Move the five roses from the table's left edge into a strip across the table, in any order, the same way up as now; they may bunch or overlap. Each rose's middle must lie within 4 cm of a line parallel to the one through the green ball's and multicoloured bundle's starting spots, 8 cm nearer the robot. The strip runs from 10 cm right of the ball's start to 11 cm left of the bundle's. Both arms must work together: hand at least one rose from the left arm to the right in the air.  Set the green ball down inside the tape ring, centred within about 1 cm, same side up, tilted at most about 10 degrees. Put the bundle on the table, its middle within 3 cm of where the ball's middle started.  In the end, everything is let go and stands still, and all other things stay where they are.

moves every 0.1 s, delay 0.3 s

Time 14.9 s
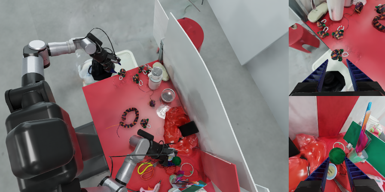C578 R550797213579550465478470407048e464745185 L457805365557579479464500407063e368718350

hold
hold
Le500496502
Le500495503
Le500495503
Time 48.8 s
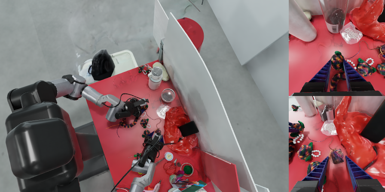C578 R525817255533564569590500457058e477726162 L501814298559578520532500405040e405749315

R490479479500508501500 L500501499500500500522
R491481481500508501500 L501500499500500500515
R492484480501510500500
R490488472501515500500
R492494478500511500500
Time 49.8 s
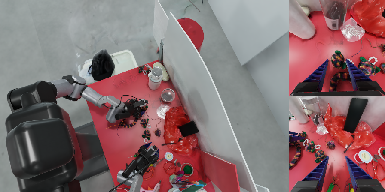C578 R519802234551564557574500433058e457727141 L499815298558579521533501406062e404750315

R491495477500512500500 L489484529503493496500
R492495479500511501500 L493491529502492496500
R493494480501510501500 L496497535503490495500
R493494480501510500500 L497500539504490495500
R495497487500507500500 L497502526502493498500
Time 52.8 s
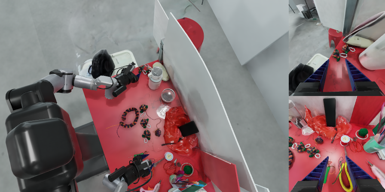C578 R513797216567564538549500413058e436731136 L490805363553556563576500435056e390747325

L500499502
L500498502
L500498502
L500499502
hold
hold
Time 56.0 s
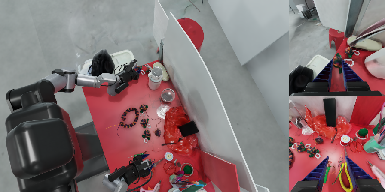C578 R513797216567564538549500413058e436731136 L492808368553556563576501435030e393746326

hold
hold
hold
hold
L502500486500502500500
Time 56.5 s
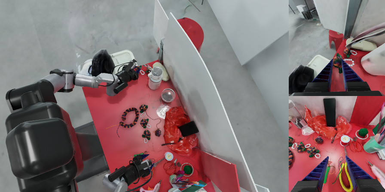C578 R513797216567564538549500413058e436731136 L491804367553556563576500435029e391747326

L504500472500505500500
L505502462500506500500
L505501463500506500500
L505502466499505501500
L504501467500505501500
L505501465500506500500
L505501463500506500500
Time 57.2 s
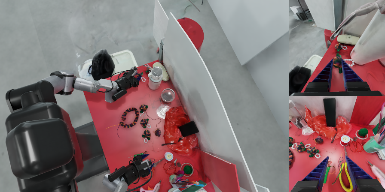C578 R513797216567564538549500413058e436731136 L494804353559556559571500429029e390749322

L504501464500506500500e498507483
L505501462500506500500e499507482
L504502464499506500500
L505507465500506500500
L505513466500505500500
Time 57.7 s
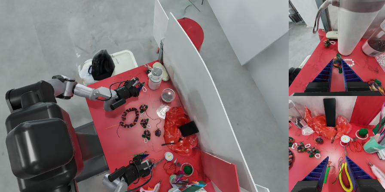C578 R513797216567564538549500413058e436731136 L497804335564556552563500422029e391752316

L503514472500504501500
L502519485
L501526493
L499526497
L500519499
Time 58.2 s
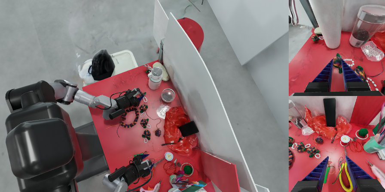C578 R513797216567564538549500413058e436731136 L499809320569556547556500417029e392754310

L501509500500500500523e507498504
L500503499500500500523e505498506
L500500501501500500515
hold
hold
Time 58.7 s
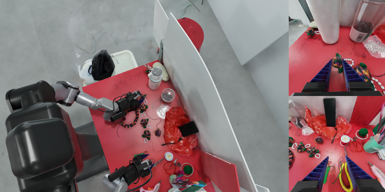C578 R513797216567564538549500413058e436731136 L499818318569556546556499417043e394754308

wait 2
L492487494
L484474489
L483470502496501497500
L485472519493501493500
L492483534493501493500
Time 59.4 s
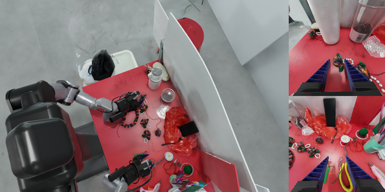C578 R513797216567564538549500413058e436731136 L497814317568556547557501418051e392754310

L500495534493501493500
L503500538494500494500
L500503524497500497500
L501501526497500497500
L502502530494501495500
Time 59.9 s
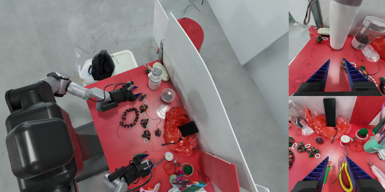C578 R513797216567564538549500413058e436731136 L494805328575553539554485417051e381749321

L502501542495500494500
L500503525497500497500e495497505
L500502525497500497500
L502502529494500495500
L501502538495499495500
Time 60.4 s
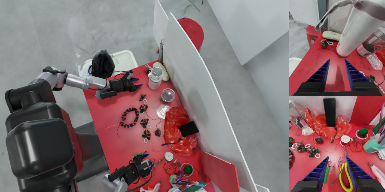C578 R513797216567564538549500413058e436731136 L495806343580549534551474418051e379745328

L501501525497500497500
L501501521
L502500519
L502500519
L501500515500500499500
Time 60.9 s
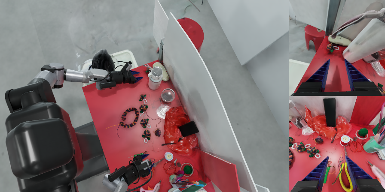C578 R513797216567564538549500413058e436731136 L496807355583547530549465420051e379743331

L501500512
L501500510
L501499508
L500499508
L501499507
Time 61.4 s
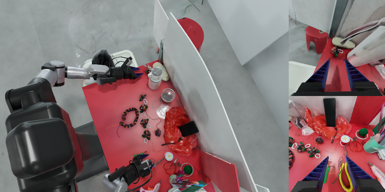C578 R513797216567564538549500413058e436731136 L497807362584546530548465420051e381741333

L501499507
L501499506
L500500505
hold
hold
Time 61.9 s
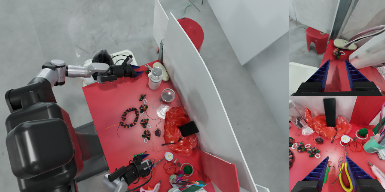C578 R513797216567564538549500413058e436731136 L497807365584546530548465420051e382741334

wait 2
L512507504
L524515508
L529518508
L526519510
L520516510
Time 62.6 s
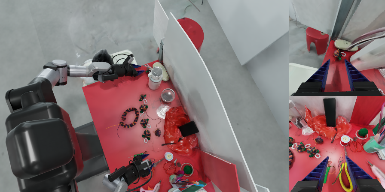C578 R513797216567564538549500413058e436731136 L500809367584546530548464420051e386741334

L515512508
L507508505499499500494
L502505502499499500494
L499503501500500500488
L500501499500500500488
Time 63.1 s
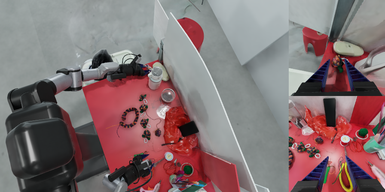C578 R513797216567564538549500413058e436731136 L511816371584546530548464420050e404743327

L500501499500500500488
L500501499500500500488
L500501499500500500488
L500500499500500500488
L500500499500500500488
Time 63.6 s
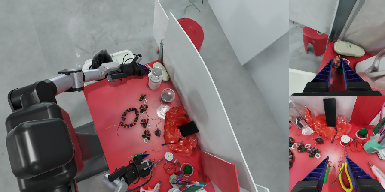C578 R513797216567564538549500413058e436731136 L511817371584546530548464420031e406743326

L500500500500500500494
L499501501500500500494
L494493499500500500494
L489485496500500500504
L483483492
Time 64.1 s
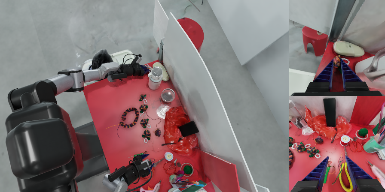C578 R513797216567564538549500413058e436731136 L512817371584546530548464420025e405743326

L482487488
L483490490
L489493494
L491494496
L491495496
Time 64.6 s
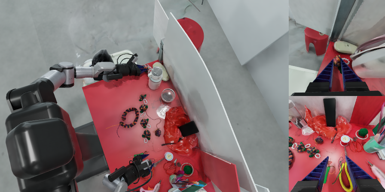C578 R513797216567564538549500413058e436731136 L505811369584546530549464420026e392742332

L491496497
L494496497
L495496499
L495497499
L495498499
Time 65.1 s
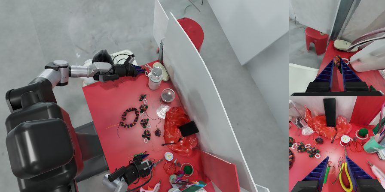C578 R513797216567564538549500413058e436731136 L500809367584546530548464420026e385741334

L495497498
L496497499
L498498500
hold
hold
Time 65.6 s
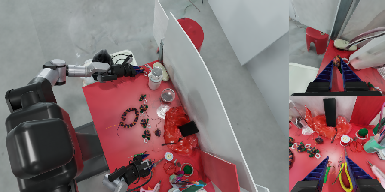C578 R513797216567564538549500413058e436731136 L498807366584546530548464420025e382740335

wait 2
L497499486500506500500
L494498471500513500500
L491499462500516500500
L491499462500516500500
L494499470500512500500
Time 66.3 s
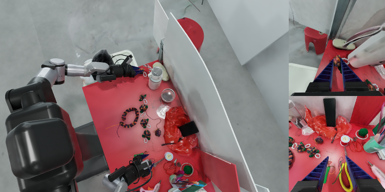C578 R513797216567564538549500413058e436731136 L497806362585545525543464418025e381739336

L494499471500512501500
L493499465500515500500
L494499471500513500500
L493499471500513500500
L493498466500515500500
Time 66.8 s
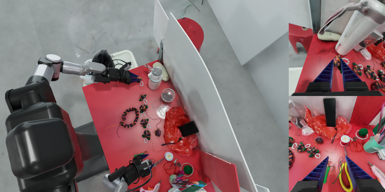C578 R513797216567564538549500413058e436731136 L493806346589546503522464409025e376735340

L495498470500512500500
L495503471501512500500
L494507467501515500500
L495507474500512500500
L497517487500505500500
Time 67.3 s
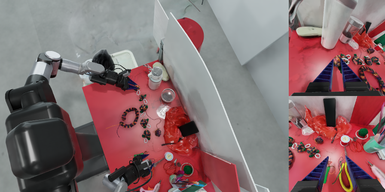C578 R513797216567564538549500413058e436731136 L490805331587546483501464407025e376732342

L498528492
L499527495
L499520500
L500510502500500500517
L501503500500500500517
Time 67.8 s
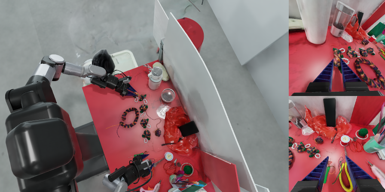C578 R513797216567564538549500413058e436731136 L488813321585546472489464407025e379736339

L502499500501500500512
L502499499
hold
hold
hold
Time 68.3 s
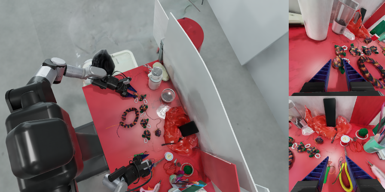C578 R513797216567564538549500413058e436731136 L488817321585546473490464407041e379738337

L490487503
L481475506
L473464509
L471456507
L474456506
L479459503
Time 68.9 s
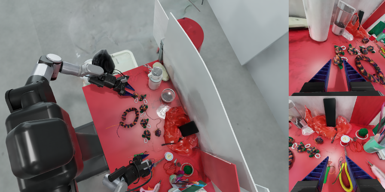C578 R513797216567564538549500413058e436731136 L483811323584546473490464407042e374733340

L489476501
L496492500
hold
hold
hold
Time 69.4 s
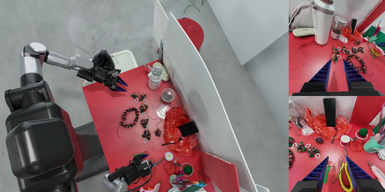C578 R513797216567564538549500413058e436731136 L473794326584546472489464407042e362718347

hold
hold
hold
hold
hold
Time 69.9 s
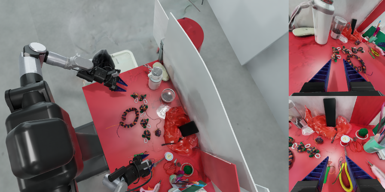C578 R513797216567564538549500413058e436731136 L473793326584546473489464407042e362718347

hold
hold
hold
hold
hold
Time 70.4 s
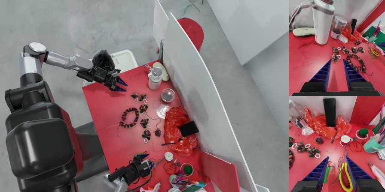C578 R513797216567564538549500413058e436731136 L473793326584546473490464407042e362718347

done
